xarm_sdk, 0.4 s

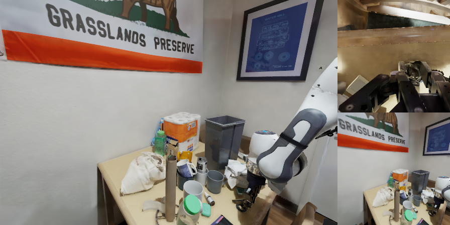R 417 -67 52, 0 0 -100, 3 100 0, 27. Camera 251 565 589, 76 -60 -23, -61 -79 2
arm.set_servo_cartesian([417.2, -66.8, 52.3, -179.8, 0.0, 178.1])
arm.set_gripper_position(265)

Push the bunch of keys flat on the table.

arm.set_servo_cartesian([416.2, -71.0, 49.6, -179.8, -0.2, 178.3])
arm.set_gripper_position(0)
